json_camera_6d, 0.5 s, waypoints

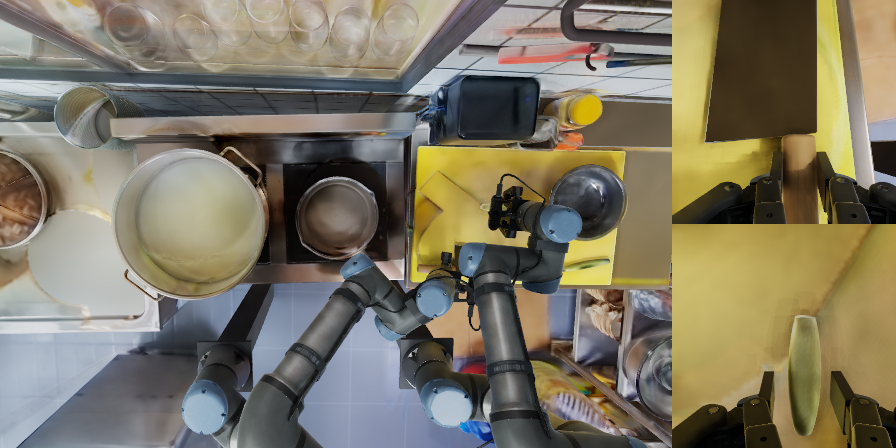R 464 -42 1143, -3 -14 99, 8 -99 -13, 39. L 318 133 1162, 35 -10 93, -8 99 14, 25. Camera 1173, 3 14 -99
{"right": {"position": [0.464, -0.042, 1.143], "rotation": [-0.996, -0.080, -0.039, 0.085, -0.987, -0.134], "gripper": 0.039}, "left": {"position": [0.318, 0.133, 1.162], "rotation": [0.933, 0.127, -0.336, -0.085, 0.987, 0.139], "gripper": 0.025}}

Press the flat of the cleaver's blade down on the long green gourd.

{"right": {"position": [0.545, 0.016, 1.077], "rotation": [-0.987, 0.022, -0.156, -0.002, -0.992, -0.129], "gripper": 0.021}, "left": {"position": [0.423, 0.146, 1.140], "rotation": [0.938, 0.103, -0.331, -0.029, 0.975, 0.221], "gripper": 0.000}}
